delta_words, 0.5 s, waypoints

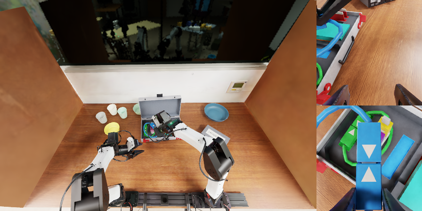R -18 736 449, -36 83 42, 78 2 62, 24. L -121 741 324, 87 41 28, 30 1 -95, 45. Camera 878, -2 74 68, 100 2 0

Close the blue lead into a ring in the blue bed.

R left 3 down 19 away 47 tipaway 2 cw 34 tipright 1 close 24 L close 1
